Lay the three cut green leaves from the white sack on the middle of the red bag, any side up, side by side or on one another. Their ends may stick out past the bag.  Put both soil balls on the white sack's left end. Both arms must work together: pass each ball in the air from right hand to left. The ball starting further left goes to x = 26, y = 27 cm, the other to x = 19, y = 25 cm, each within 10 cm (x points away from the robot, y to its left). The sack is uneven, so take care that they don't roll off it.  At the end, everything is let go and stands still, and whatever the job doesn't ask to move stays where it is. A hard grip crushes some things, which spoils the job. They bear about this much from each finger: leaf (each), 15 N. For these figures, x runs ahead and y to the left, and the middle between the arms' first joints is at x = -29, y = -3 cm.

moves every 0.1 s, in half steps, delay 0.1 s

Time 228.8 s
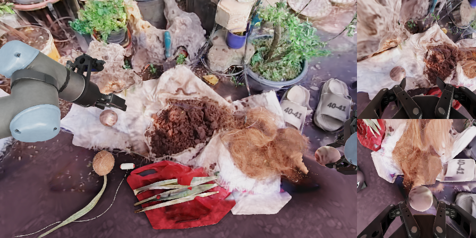C562 R629658303482598507539501592069 L452645340535592517592469476088

R461466508502502504490 L526480503494516487500
R461466508503500505490 L526480503494516487500
R461466508 L526480503491516487500
R461466508504500505490 L528480502491516487500
R461466508 L527480500491516487500
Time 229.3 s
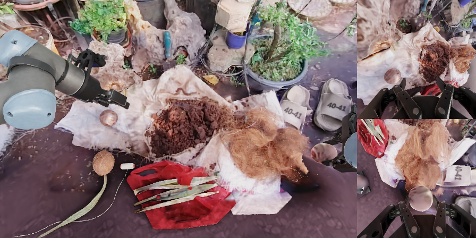C562 R623653304480598508539501592069 L456642341543590511587462470088

R461466508504502505490 L527480500491516487500
R460466509 L527482500491514487500
R461466508 L528482502491514487500
R460466509502502504490 L528482502491514487500
R461468508 L528480502491516487500
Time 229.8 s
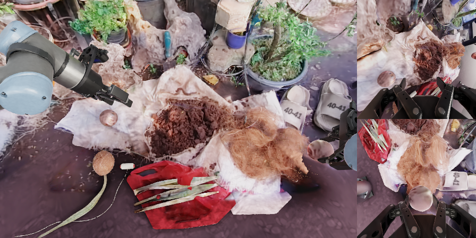C562 R617648305478597509540500592069 L460639341549587503582455465088

R461468508503502505490 L526480503491516487500
R461466508 L526480503491516487500
R461466508503500505490 L526480503491516487500
R461466508 L528480502491516487500
R461466508503500505490 L527480500491516487500
